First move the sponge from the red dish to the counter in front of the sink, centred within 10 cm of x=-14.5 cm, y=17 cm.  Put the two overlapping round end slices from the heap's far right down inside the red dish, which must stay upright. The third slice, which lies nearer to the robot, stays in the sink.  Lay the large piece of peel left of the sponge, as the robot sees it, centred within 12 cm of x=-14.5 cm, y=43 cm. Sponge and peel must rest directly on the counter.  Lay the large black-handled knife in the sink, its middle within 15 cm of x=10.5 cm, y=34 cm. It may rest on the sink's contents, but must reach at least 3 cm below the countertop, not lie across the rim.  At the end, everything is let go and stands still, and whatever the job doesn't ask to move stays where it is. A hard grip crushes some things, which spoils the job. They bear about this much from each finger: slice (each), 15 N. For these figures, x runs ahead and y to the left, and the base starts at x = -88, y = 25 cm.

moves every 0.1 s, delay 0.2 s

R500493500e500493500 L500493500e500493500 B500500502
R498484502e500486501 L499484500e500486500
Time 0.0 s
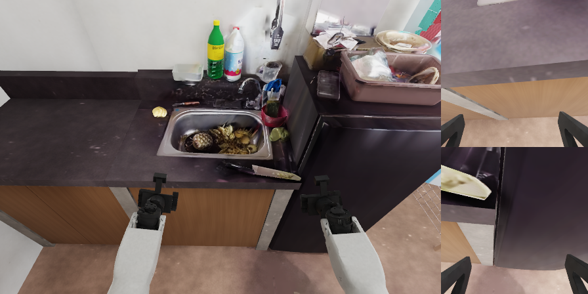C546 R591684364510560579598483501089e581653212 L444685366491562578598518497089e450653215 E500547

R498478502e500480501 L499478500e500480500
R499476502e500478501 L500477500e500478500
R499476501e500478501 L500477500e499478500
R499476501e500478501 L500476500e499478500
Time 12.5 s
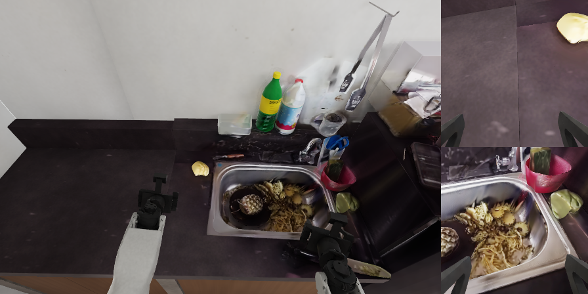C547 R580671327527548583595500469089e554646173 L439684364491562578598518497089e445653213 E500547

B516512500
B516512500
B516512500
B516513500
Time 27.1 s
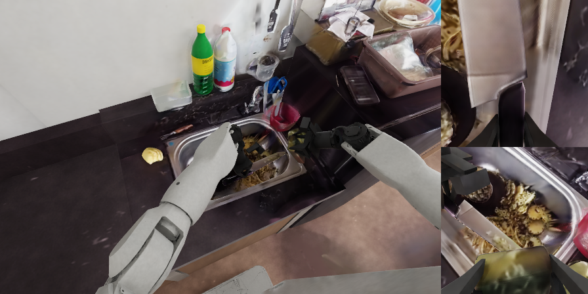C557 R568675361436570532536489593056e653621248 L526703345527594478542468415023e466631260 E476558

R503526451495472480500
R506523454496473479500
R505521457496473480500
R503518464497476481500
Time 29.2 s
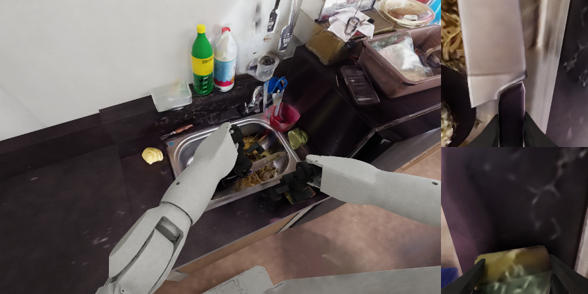C557 R569709326496600498467500594056e653615268 L526703345527594478542468415023e466631260 E476558

R500499500500500500512
hold
R500491500
R500483500
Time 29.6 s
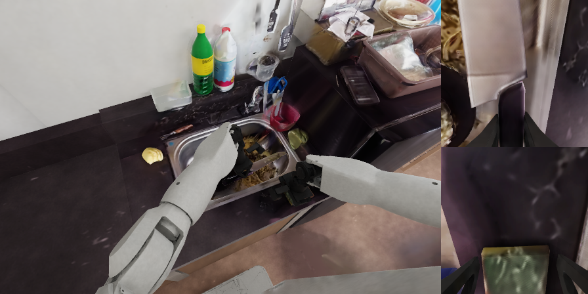C557 R569709326496600498467500594073e653614268 L526703345527594478541468415023e466631260 E476558

R499471501
R501462503
R501467502 L498509502504501500490
R501476501 L497518504509502500490
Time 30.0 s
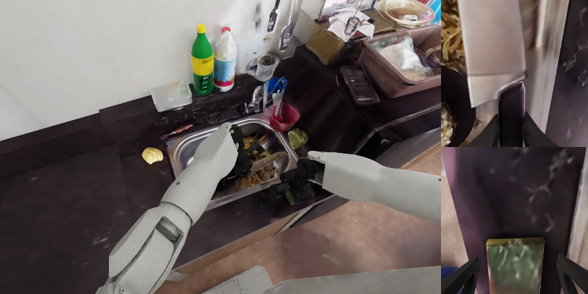C557 R568700326496600498466501594073e655611269 L526703345527594478541468415023e466631260 E476558

R501489499 L495534504513503499490
R501496498 L496549499513504499490
R500499498 L498558494508502500490
R499499497 L501558492
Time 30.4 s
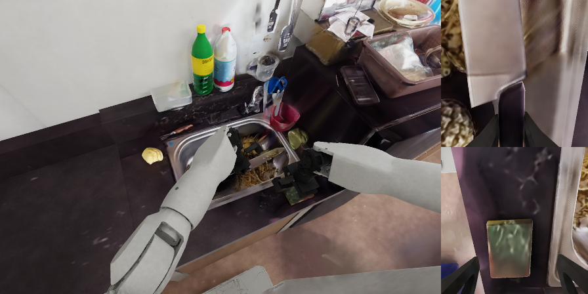C557 R569693328497600499466500594073e657607271 L524712350528596495538484409023e469634257 E476558

R499499497 L506544496
R500499498 L510531500
R500499498e499503495 L508516506
Re499504494 L504511504
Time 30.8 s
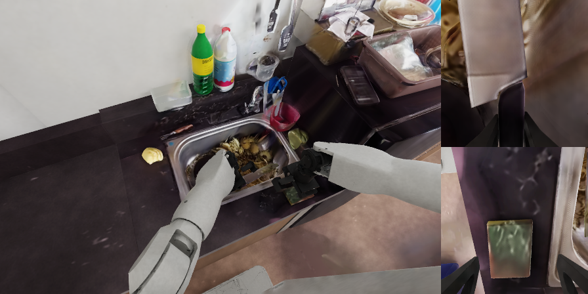C557 R569693327496600499466500594073e657607271 L523734345528596494538484409023e477636254 E476558

L502509503
R498500499 L501509503
L502504503
L502500502
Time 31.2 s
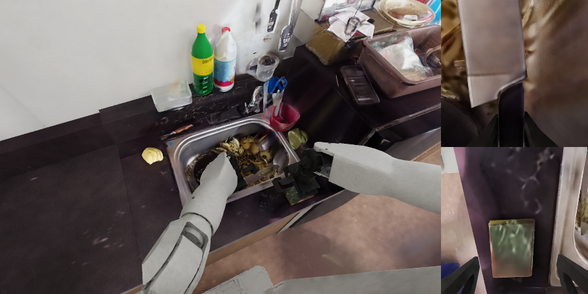C557 R569693327497600499467500594073e657608270 L524739345528596495538484409023e482633257 E476558

L501497503
L500497503
L500498503
L500498503
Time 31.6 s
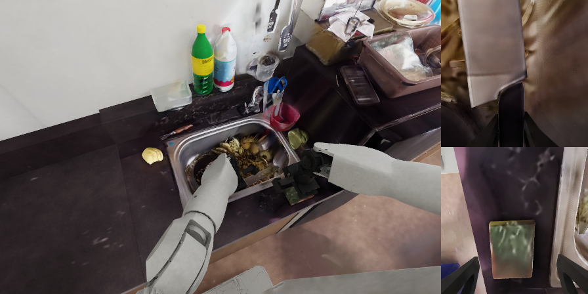C557 R569694327497600498467500594073e657608270 L524740345528596494538484409023e484633258 E476558

L500499502
hold
L501498500
L501498500
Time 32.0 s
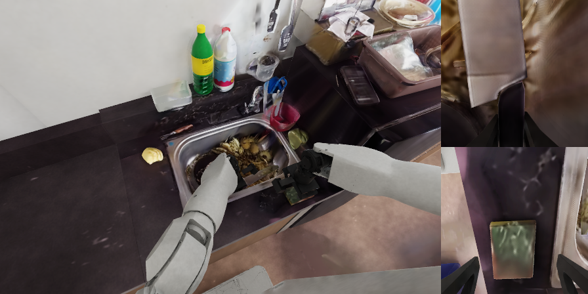C557 R569694327497600498467500594073e657608270 L524740346528596495538484409023e484632258 E476558

hold
hold
hold
L499500499500500500514
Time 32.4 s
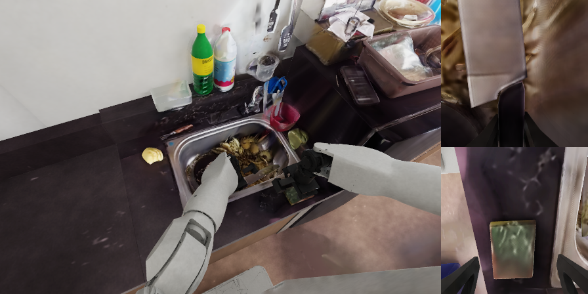C557 R569694327497600498467500594073e657608270 L524739346528596495538485409023e484632258 E476558

L500500499500500500511
L500500499500500500510
hold
L500489500
L500478500
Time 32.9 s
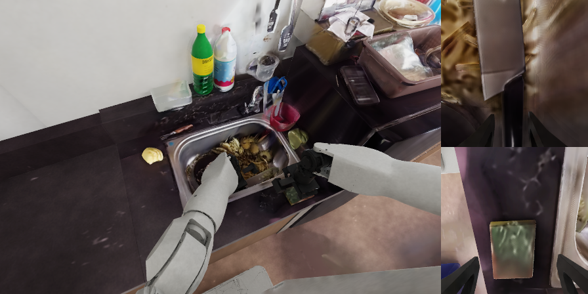C557 R569694327497600498467500594073e657608270 L525739346528596495538484409032e482633258 E476558

L497463500
L493455499e459507489
L490443498e452503490
L486436497
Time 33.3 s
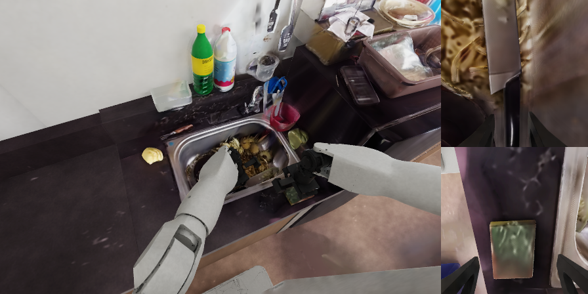C557 R569694327497600498467500594073e657608270 L526724348529596496537485408032e473635255 E476558

R496499506500504503500 L476437497503498500500
R491500512501507505500e492514491 L469441497505495500500
R481502524502515510500e484527486 L454459484507490498500
R473506530501521514500 L442473476509486497500
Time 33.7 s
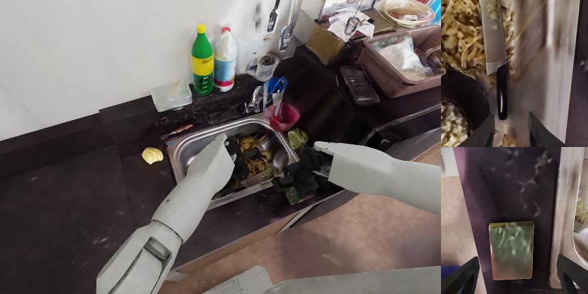C557 R568692329493600499471499596073e655611268 L521699345531595499539486409032e456637248 E476558

R468507536500525516500 L432487464509482495500e466527418
R466506541501527517500 L427494455509480493500e477529405
R463506544502528519500e450550479 L423491454512477493500e486528396
R460505549502530520500e439552478 L417485451515475492500e494525389
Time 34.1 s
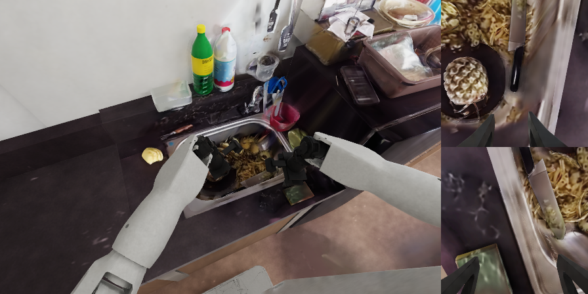C557 R558695342475597505501495600073e645624263 L501690341535593515555493416032e443642232 E476558

R458509554503534521500e426555476 L406482447516472491500e500521381
R456512560503539522500e411556476 L393481443518469490500e508517376
R455519565505544521500e394557474 L388480440518468490500e515513375
R454526571506549521500e375555474 L384479436519467490500e523509377
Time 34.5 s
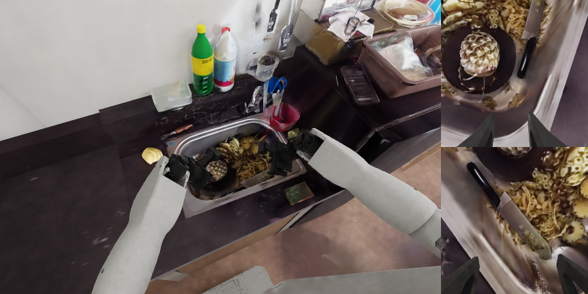C557 R549696356461591517529495596073e630637257 L486686334538587531568497427032e442648212 E476558

R453536575507553520500e356550477 L392481439517469492500e526506389
R451546580508558519500e338543482 L400483443516472493500e527503401
R450556581507555517500e337533495 L418487450512477495500e524501420
R447566580505552515500e338522508 L437492458508482497500e520500438
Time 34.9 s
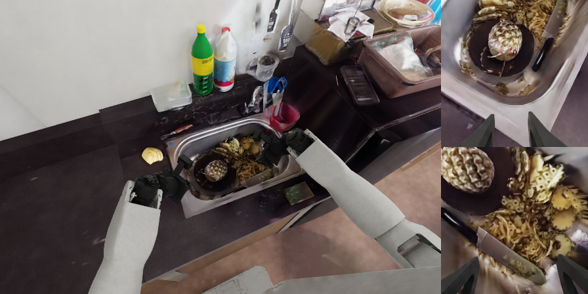C557 R542700370458584534554494584073e611647254 L468682326537580548580498440032e445651193 E476558

R449566570503545513500e355513516 L458496468505488499500e516499457
R449565559502537511500e373505522 L480500479502494500500e512499475
R452555543500529509500e396501520 L499502492
R457542528499521507500e420498516 L508502499
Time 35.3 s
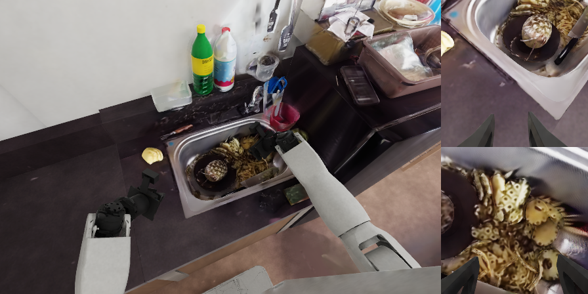C557 R539709385463579549575494565073e589652255 L450681315529575559589501455032e449651179 E476558

R464527515499513505500e445497511 L501497502
R475512506499506503500e470497506 L498498501
R491500503 L499499501
R505496506 L499499501
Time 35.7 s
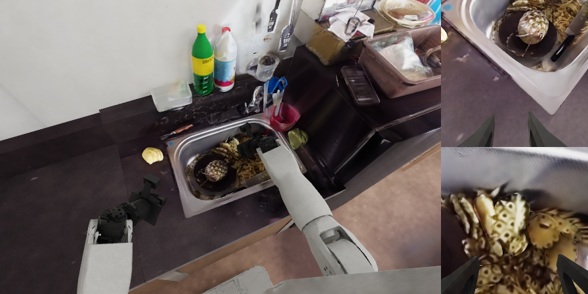C557 R526721391466578554586501552073e570653259 L453681315531575558589499454032e450651176 E476558

R508497505
R505497504
R503498503
R503498502
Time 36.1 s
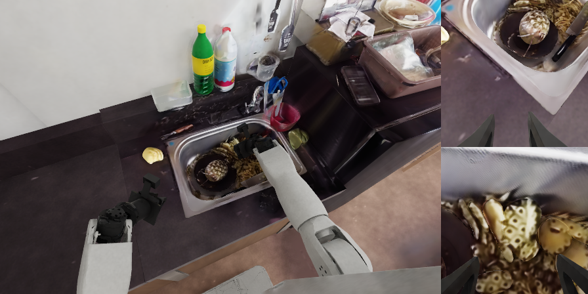C557 R527721391467577554586501551073e568653259 L453681315531575558588500453032e450651176 E476558

R502498501
hold
hold
hold
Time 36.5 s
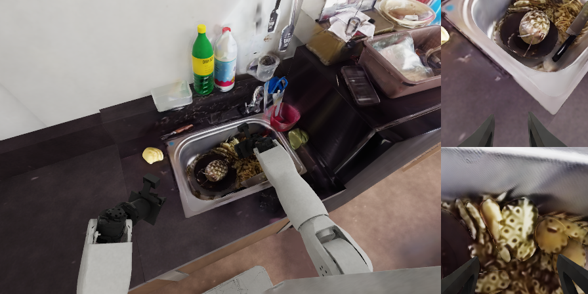C557 R528720392468577554586500551073e568652260 L453681315531575558588500453032e450651176 E476558

R497505505500500500496
R494511510
R488520518
R484524523500501501500
R484521521
R485514518
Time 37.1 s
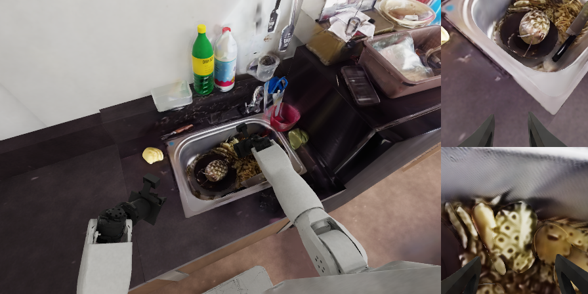C557 R526729398469577555587499550070e565650267 L453681315531575558588500453032e450651176 E476558

R488510511
R492507507
R494503503
R496502500
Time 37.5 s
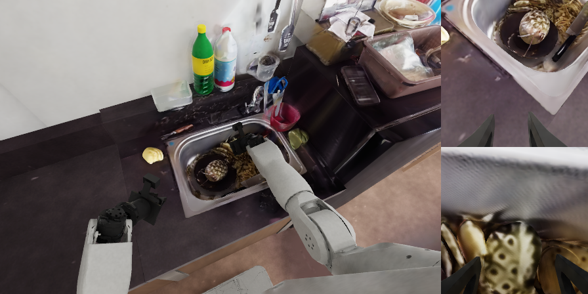C557 R523733404468577556587499550070e561646276 L453681315531575558588500453032e450651176 E476558

R497500499
R497500498
R497499499
R497500499
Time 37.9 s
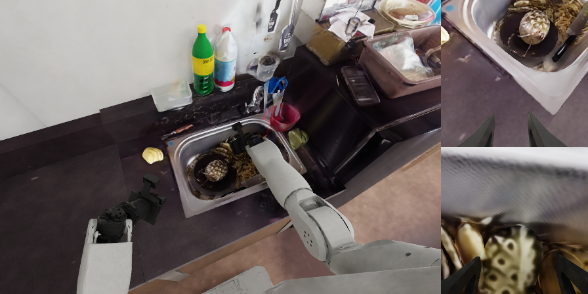C557 R522734404468577555587500550070e560646277 L453681315531575558588500453032e450651176 E476558

R497499499
R498499499
hold
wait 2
R500499500500500500495
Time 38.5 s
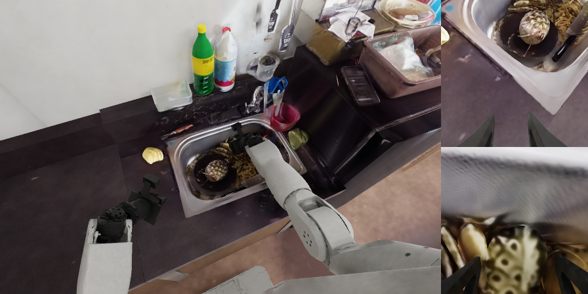C557 R522734403468577555587500550070e560646277 L453681315531575558588500453032e450651176 E476558

R500499500500500500495
R500499500500500500490
R500499500500500500490
R500499500500500500490
R500499500500500500490
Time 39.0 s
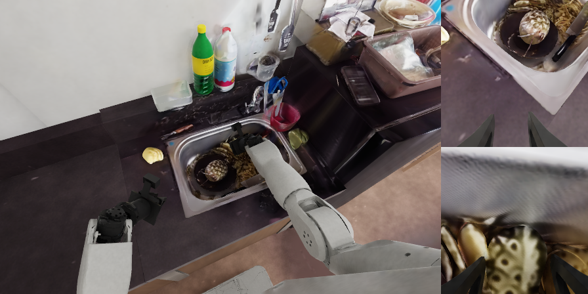C557 R522734403468577555587500550055e560646277 L453681315531575558588500453032e450651176 E476558

R501499500500500500490
R501499500500500500490
R501490500500500500495
R500479500500500500495
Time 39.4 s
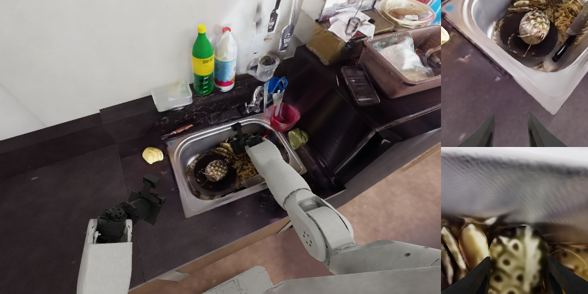C557 R522734403468577555587500550051e560646276 L453681315531575558588500453032e450651176 E476558

R499466496501497501495
R499461488501493501505
R501459471501484501500e544513472
R508461457501477501500e561512470
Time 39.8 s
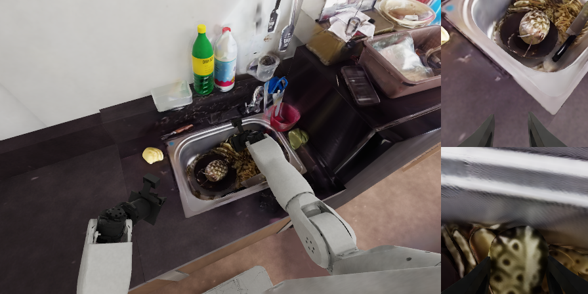C557 R518720400463576553583501556051e568649269 L453681315531575558588500453032e450651176 E476558

R517463447501475500500
R521466443501476497500
R514472438500478497500
R507478432499481497500
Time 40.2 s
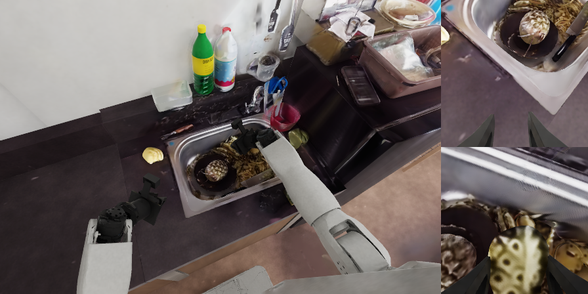C557 R522705380447575539560501580051e588652258 L453681315531575558588500453032e450651176 E476558

R505486430499485495500
R502493425497486494500
R502495424496487494500
R503493426497488495500
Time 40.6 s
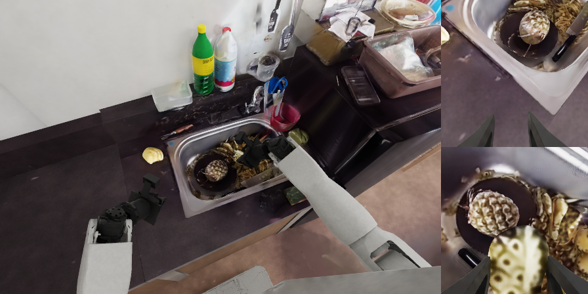C557 R521699357445579528544499590051e605650248 L453681315531575558588500453032e450651176 E476558

R505492430498489495500
R504494430497489494500
R503504438496491493500
R503512446496493492500
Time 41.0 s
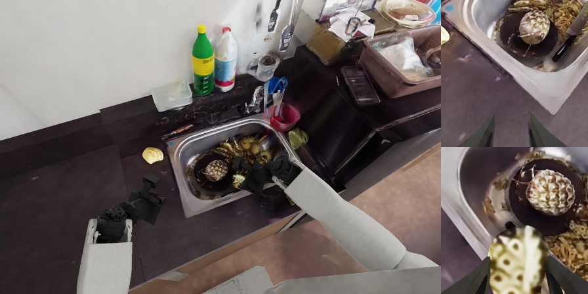C557 R521696329448583517529499596051e617647236 L453681315531575558588500453032e450651176 E476558

R505521461497497491500
R505524470497499490500
R503519485499500494500e491503487
R501514495e488504486
